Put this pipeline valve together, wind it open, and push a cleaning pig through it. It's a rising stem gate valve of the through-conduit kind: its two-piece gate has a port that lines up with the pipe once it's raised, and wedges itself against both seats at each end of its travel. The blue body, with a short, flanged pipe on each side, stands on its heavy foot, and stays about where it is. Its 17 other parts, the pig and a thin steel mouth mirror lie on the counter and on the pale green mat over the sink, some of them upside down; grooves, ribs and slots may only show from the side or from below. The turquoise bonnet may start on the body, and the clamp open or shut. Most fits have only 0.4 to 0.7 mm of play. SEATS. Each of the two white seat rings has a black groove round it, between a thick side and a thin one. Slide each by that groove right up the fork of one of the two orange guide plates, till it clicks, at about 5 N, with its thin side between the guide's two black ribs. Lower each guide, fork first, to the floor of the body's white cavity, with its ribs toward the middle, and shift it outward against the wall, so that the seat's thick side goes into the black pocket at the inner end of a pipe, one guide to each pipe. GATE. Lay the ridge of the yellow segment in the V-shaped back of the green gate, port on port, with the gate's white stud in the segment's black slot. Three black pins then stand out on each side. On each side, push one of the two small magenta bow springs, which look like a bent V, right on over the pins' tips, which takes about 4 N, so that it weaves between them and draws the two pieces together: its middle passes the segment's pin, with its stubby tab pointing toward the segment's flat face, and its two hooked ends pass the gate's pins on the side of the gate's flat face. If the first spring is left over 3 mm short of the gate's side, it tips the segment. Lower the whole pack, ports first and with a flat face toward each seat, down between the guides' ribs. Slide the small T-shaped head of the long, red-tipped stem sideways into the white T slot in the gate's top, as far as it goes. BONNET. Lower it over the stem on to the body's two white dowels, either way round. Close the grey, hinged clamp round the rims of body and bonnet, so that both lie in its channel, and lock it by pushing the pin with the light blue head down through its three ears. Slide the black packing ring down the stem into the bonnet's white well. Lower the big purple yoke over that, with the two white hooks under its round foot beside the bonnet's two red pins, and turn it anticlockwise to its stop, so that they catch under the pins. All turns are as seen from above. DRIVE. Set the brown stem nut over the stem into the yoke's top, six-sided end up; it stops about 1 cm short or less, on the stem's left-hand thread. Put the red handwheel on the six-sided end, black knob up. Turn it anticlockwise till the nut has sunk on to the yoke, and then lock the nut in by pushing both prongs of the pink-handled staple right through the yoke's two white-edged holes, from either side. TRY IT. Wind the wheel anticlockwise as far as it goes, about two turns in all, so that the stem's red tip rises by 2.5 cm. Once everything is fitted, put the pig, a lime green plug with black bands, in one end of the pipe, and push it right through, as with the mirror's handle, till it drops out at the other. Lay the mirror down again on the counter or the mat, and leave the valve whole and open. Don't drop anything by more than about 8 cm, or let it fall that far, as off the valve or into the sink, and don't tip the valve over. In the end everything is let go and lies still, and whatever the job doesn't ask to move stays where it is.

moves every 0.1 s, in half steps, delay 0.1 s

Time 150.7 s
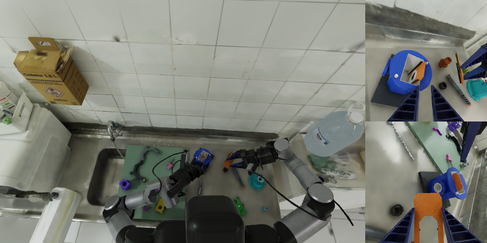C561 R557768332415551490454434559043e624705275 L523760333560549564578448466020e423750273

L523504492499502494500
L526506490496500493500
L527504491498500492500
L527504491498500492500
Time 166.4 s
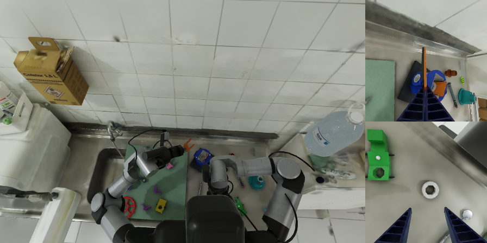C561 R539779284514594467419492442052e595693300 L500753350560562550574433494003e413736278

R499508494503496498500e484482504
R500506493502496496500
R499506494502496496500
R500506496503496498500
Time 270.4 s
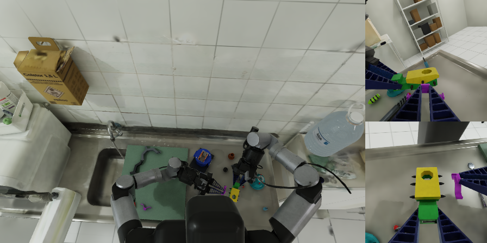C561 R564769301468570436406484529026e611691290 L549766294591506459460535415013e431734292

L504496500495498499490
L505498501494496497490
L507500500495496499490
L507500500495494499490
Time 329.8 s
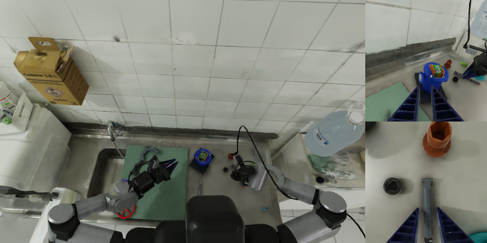C561 R573792326487593535594500535030e628699267 L488748332576520562565473429019e390692258

hold
R501500502500500500471
R501500502500500500471
R500500500500500500485
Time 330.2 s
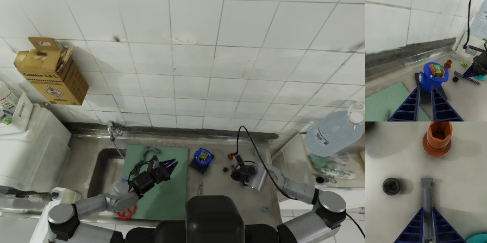C561 R573792326487593535594500534014e628700267 L488748332576520562565473429019e390692258

R500500500500500500487
R500500500500500500488
R500500500500500500488
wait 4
R498488501 L507500500491498489509
R499476503 L516500500481496479509
R500476504 L512502500487496485505
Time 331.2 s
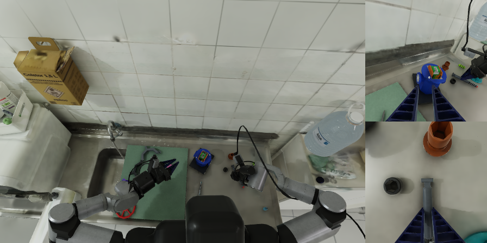C561 R573790326487593535594501534014e628699267 L490747331577519561563463432027e390693258

R500476504500502500490 L510500501488496486500
R500472500497504502490 L512502500483494482500
R499470503497504502490 L512500500483494482500
R497478499490514506490 L515500498479494480500
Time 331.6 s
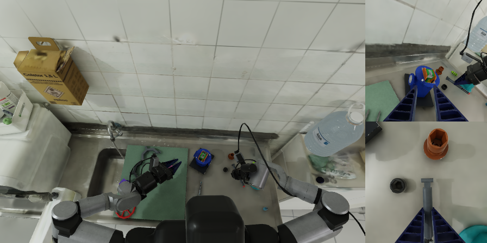C561 R572785326487594533595502532014e628697267 L493747332576516562561449439027e391696261

R493480495482524513490 L521500497477494476500
R489480497481526515490 L525500495474494475500
R487482498480526514490 L522500494473492474500
R485484497478526515490 L522500494473494474500
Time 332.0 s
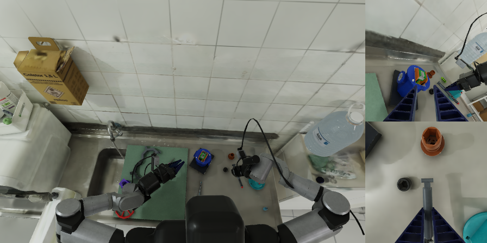C561 R570782323482596521598515513014e628696269 L497747331576514564552429453027e392700263

R483484498479526516490 L523502492472494475500
R483484498481526515490 L524502493473494476500
R480486498479524516490 L526502492472494475500e505534504
R477486500479524516490 L524502493472494475500e504536502
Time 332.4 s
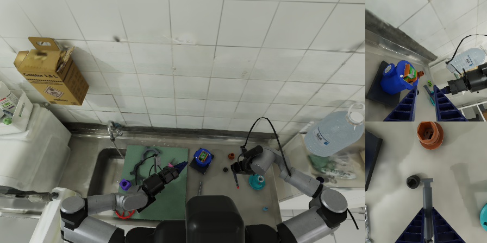C561 R566779322473596510596528492014e626697271 L502748330576513564539412472027e393705266

R477488500479526516490 L525502491473494476500
R475488501480524518490 L527504491471494477500
R475488501479524519490 L527504491470494476500
R475488501479524519490 L526504490471494477500
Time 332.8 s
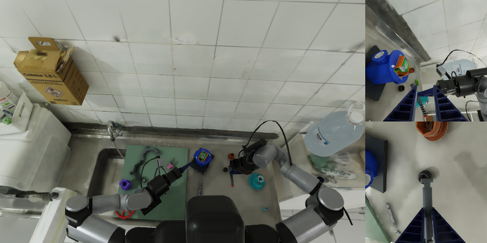C561 R560777321461592501588537470014e625699273 L508748328575514565523403494027e394710267

R474488503480524518490 L526504490472494479500
R485492502488514511490 L517502493483498487500
R486492503488514511490e500520500 L518502495483498487500e505524501
R477486504484520516490e500522500 L522506494475496484500
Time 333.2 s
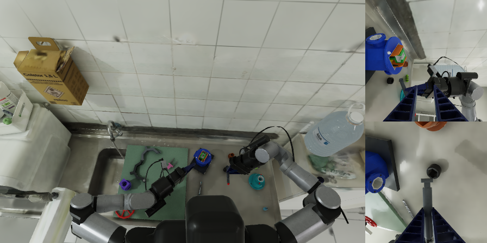C561 R556775322452588496579542454014e625702274 L512749327575515565511401510027e396715270

R483490503489514513490 L517504493481498488500
R485490506489514513490 L518500495483498487500
R479486507485518518490 L522504494477496483500
R483490507489514513490 L518504495481496488500
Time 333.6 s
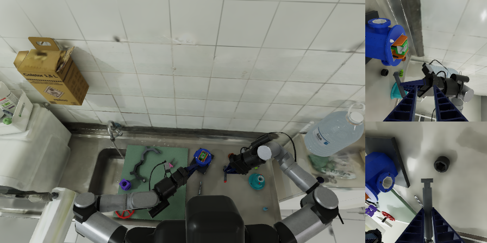C561 R552773322441581494567545441014e625705274 L516750325575518564500404527027e398719271

R486488508489514513490 L520502495482496489500
R482482508485516518490 L524504493478496485500
R486488508489514513490 L521502493481498488500e511528498
R489488509490514515490 L520506495480498489500e511528498
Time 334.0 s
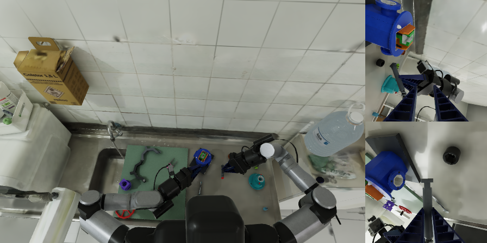C561 R549770324433574494557545431014e624708274 L520751324575520563492409540027e401723273

R485482511486516520490 L524506493475498484500
R490486510488514516490 L519506496481498488500
R490484510490514515490 L518508499481496488500
R488480511487516517490 L521510497476496486500
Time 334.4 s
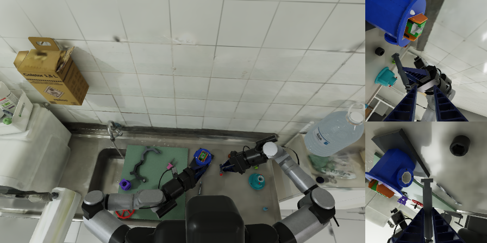C561 R546767326424565495543545422014e625710273 L525752323576522561482417553027e404727274

R490482510488514516490 L520508495478498490500
R497492506495506507490 L520506498482498492500
L520504498482498489500
L520506498482498489500e514522501
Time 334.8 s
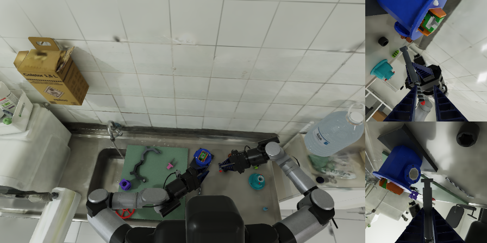C561 R545765327420559497535543417014e625711272 L530753322578525558475428565027e407730276

L513506499484498493500
L513504499487498494500
L512504500488498495500
L512504500488498495500
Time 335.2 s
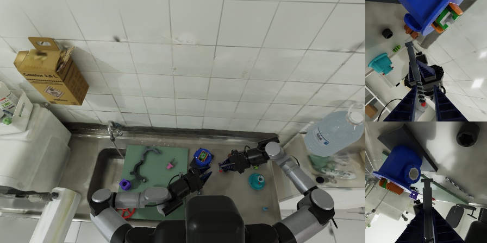C561 R545765327420559497536543417014e625711273 L533754321578527556471437572027e410733277

L512504500490498494500
L512504500491498496500
L507504500491498496500
L505502501494500497500e504510495
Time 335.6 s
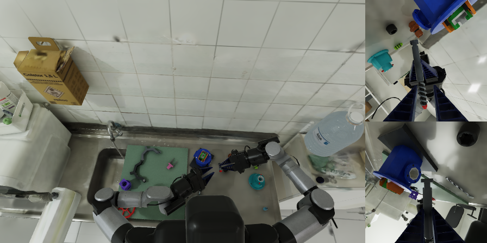C561 R545765327420559497536544417014e625711273 L535755321579529555468443576027e412735278

L505504501494500497500
L505504501494498497500
L504504500494498497500
L504504500494500497500
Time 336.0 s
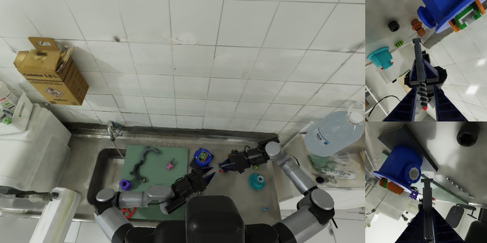C561 R545765327420559497536544417014e625711273 L537755320579529553467447578027e413736278

L505504501494500497500
L505502501495500499500
L507502500495500499500
L507502500494498497500
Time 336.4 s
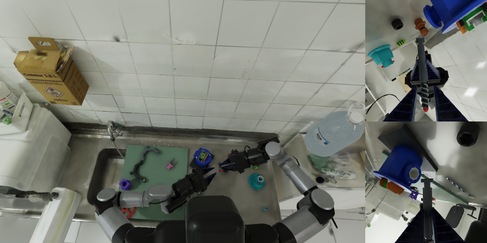C561 R545765327420559497536544417014e625711273 L538756320580530552466451580027e413737278

L505504501494498497500
L505504501494500497500
L505504501495500499500
L504502500495498499500
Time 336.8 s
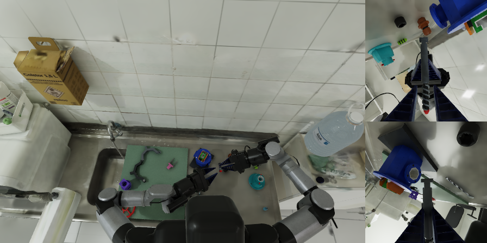C561 R545765327420559497536544417014e625711273 L539756320581530551465455582027e415737279

hold
hold
hold
hold
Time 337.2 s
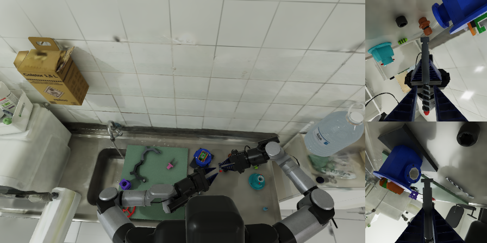C561 R545765327420559497536544417014e625711273 L540756320580531551464456583027e415738279

L505502504
L509504508
L510506510502502499500
L509506508
L507506508
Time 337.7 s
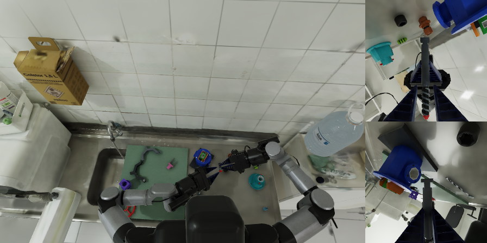C561 R545765327420559497536544417014e625711273 L541757322581530551464457583027e417739280

L507504505
L506502503
L505502501
L506504503
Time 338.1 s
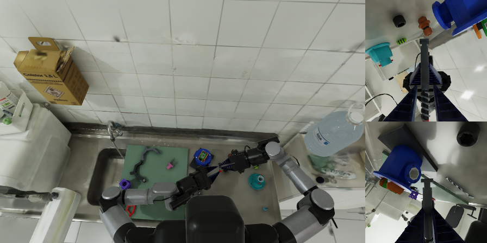C561 R545765327420559497536544417014e625711273 L543757322581530550465456583027e418739280

L505506504
L505504504
L506504503
L507504505
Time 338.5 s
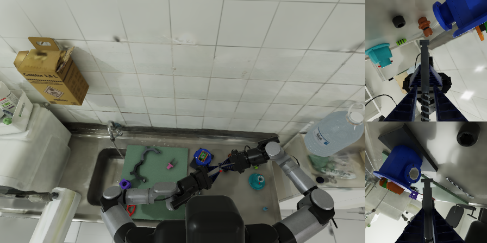C561 R545765327420559497536544417014e625711273 L544758323581530551464457583027e419740281

L506504503
L506502503e508510498
L506502503
L506504506
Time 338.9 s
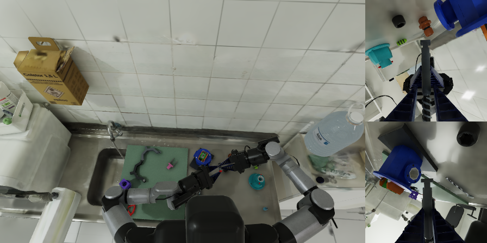C561 R545765327420559497536544417014e625711273 L545758323581530550465456583027e420741281

L506504506
L505502504
hold
hold
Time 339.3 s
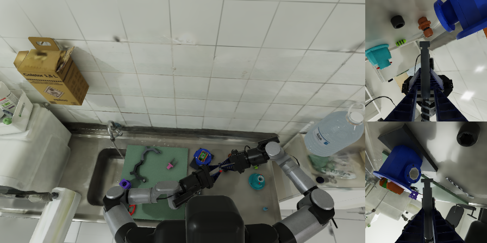C561 R545765327420559497536544417014e625711273 L546759324581530550465456583027e421741281

L500500500500500500472
L500500500500500500472
L500500500500500500486
L500500500500500500487
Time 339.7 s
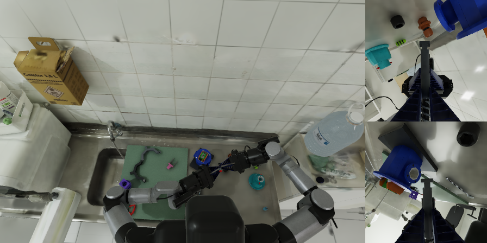C561 R545765327420559497536544417014e625711273 L546759324581530550465456583014e421741281

L500500500500500500487
L500500500500500500487
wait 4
R500500500500500500514
R500500500500500500510
R500500500500500500507
hold
hold
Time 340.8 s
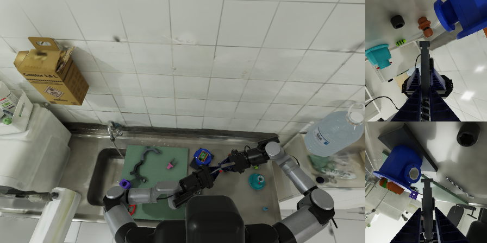C561 R545765327420559497536544417023e625711272 L546759324581530550465456583014e421741281

hold
R512492500
R523484500
R534474503
R539468503
R525480504
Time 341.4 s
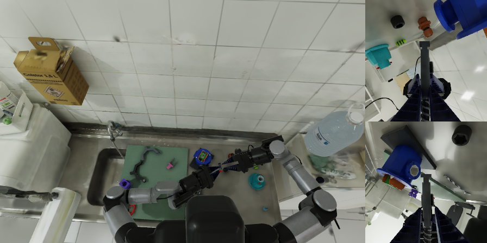C561 R551760327420559496536543417023e626709272 L546759324581530550465456583014e421741281

R508494502
hold
hold
R511502496498500497532 L498492508497496499490
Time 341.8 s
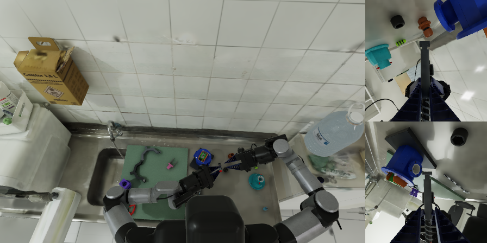C561 R552760327420559497536544418023e626708271 L546759324581530550465456583014e421741281

R523506496496500493532 L496482516495492499490
R529508497497502490519 L497474518496490498490
R529510497497502490500 L497474518495490499490
R529510495495500491500 L497474518495492499490
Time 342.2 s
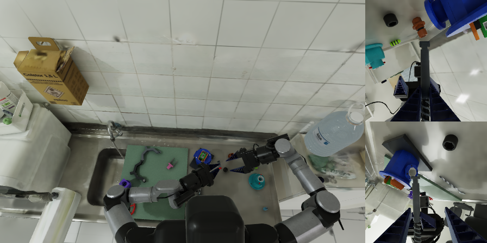C561 R557761327423564496538540417054e626706271 L545756328577532554459460582014e422741283

R523508496496500493500 L497476515496494498490
R524504498498502492500 L497482511495494499490e508504502
R528504496496502493500 L495482512495492499490e510506501
R532504495496500493500 L494478513495490499490
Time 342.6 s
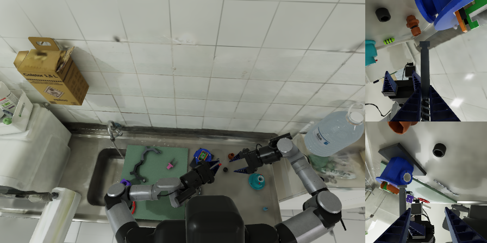C561 R562762326426567494539536416054e627705270 L544752331575533557454463581014e424740285

R532506495496500493500 L494480513495492499490
R531504498498502492500 L495476512496492498490
R532504495498502492500 L492480514495492499490
R532504495496502493500 L494480513494494497490
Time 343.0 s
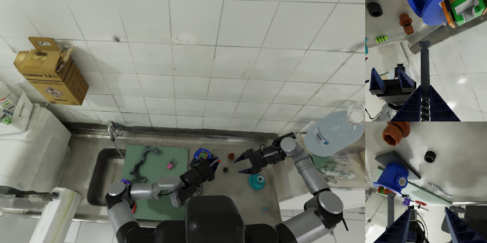C561 R568762325429570493541533415054e627704270 L543749333572536560449468580014e426739286

R532504495496500493500 L492480514495492499490
R530504496496500493500 L489482513493490500490
R530502496498502492500 L493480511495492499490
R531504494498502492500 L493480511495492499490e509502504
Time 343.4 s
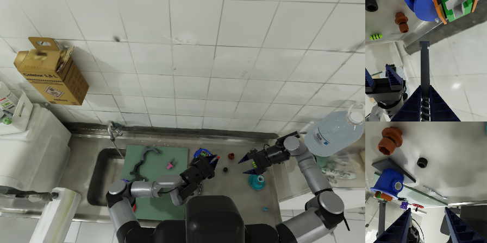C561 R574763324433573492542529414054e627702270 L540745336568538563444472578014e427737288

R531504494496502493500 L492482509495492499490e511504503
R531504494496502493500 L492480509495492499490
R532502495497502495500 L490484510493492500490
R531504494497500495500 L492482509494494497490
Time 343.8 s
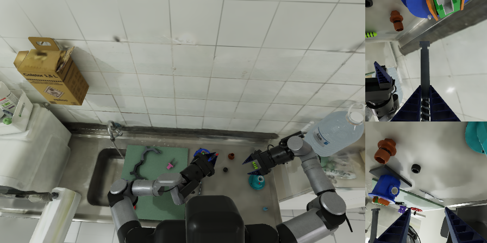C561 R580763323435576490542525413054e628701269 L539742338564541564440476576014e429737290

R531506494496502493500 L489486509494492497490
R531504494496502493500 L489488509495492499490
R531504494496502493500 L492486507495494499490
R531504494496502493500 L491486508495492499490
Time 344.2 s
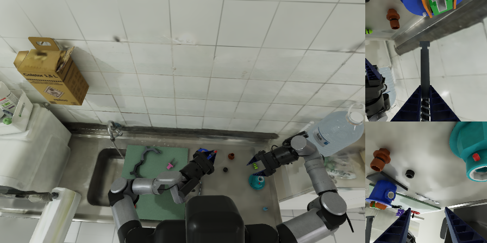C561 R585764321439578489543521412054e628700269 L537740340562544566436480574014e430735291

R531504494496502493500 L489486509493492500490
R531504494496502493500 L490486506493492500490
R530506492496502493500 L488488507495492499490e511502503
R529508490496502493500 L489494504495492499490e510506501
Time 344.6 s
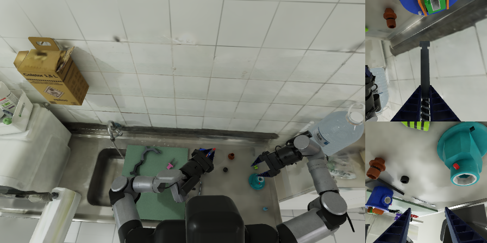C561 R591765320442581487543516411054e628700269 L534738342558547567431484571014e432734293

R529508490496502493500 L486498503493492500490
R529508490495502491500 L488496503493492500490
R529508490495502491500 L489492504493492500490
R529508490494502494500 L489494502493494500490
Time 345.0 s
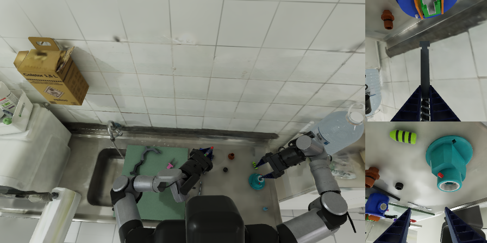C561 R597767318446583485542511410054e628699269 L532738342554551567427488568014e433733294

R527508491494502494500 L489494504495494499490
R522512490496502493500 L486502503493492500490
R516514488496504493500 L484508500490490499490
R518516487494504494500 L486510499490490499490e516516496
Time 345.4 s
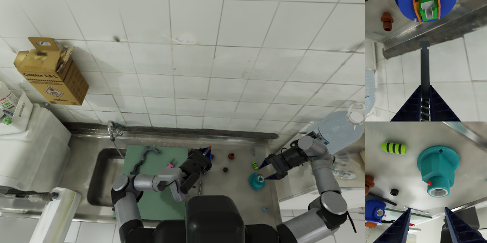C561 R601768316450585484541507409054e628699269 L529738342550554567424492564014e434733294

R516516488494502494500 L487508498493492500490e516518496
R515514489494502494500 L487508498493492500490
R513512490495502496500 L488506500493492500490
R509510492 L493504500496496500490
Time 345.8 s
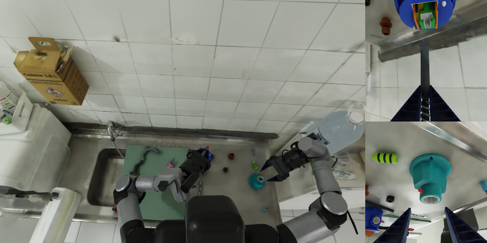C561 R604771314452586482540503408054e628699269 L526740342546558567420495560014e436735294

R504506495e498488501 L495506499497496499490
R501504497e499486503 L492510498
L494512497496496500490
L494512497e509514495
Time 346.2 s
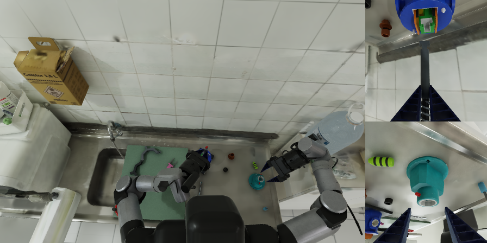C561 R605772314453586481540502408054e628698269 L525742342545559567419497558014e437736293

L496510498497498502490e508514493
L494508497
L495506499497498499490
L495508499
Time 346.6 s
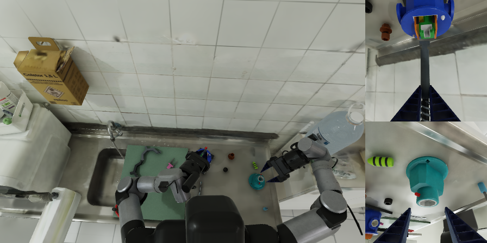C561 R604772314453586481540502408054e628698269 L525743341544561566418497557014e438737293

L495508499497496499490
L495508499
L496508498498498501490
L496508498
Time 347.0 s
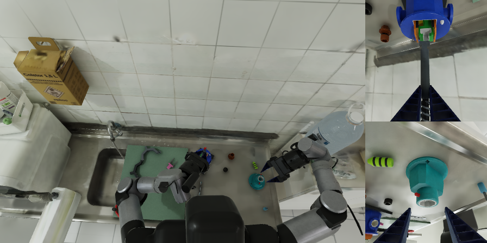C561 R605772314453586481540502408054e628698269 L524744341543562566417498556014e438738292

L496508498497498499490
L495508496496496500490
L495508496
L498506497
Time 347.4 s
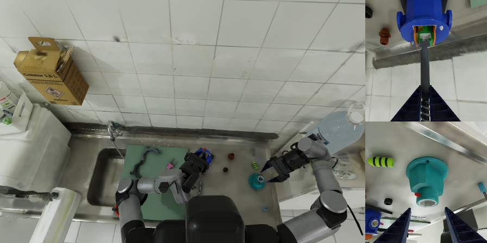C561 R605772314453586481540502408054e628698269 L523746340541563565416499554014e438739292

Re499488503 L497504499
Re499488503 Le504508495
Le505508497
hold
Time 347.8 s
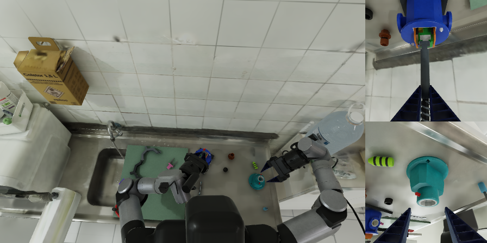C561 R605772314453586481540502408054e628697269 L523746340542563565416499555014e438739292

hold
hold
hold
hold
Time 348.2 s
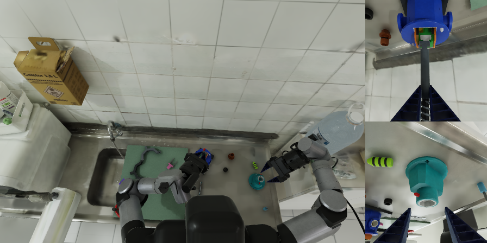C561 R604772314453586481540502408054e627697269 L523746340541563565416499554014e438740291

hold
hold
hold
L500502500498498501490
L500506500
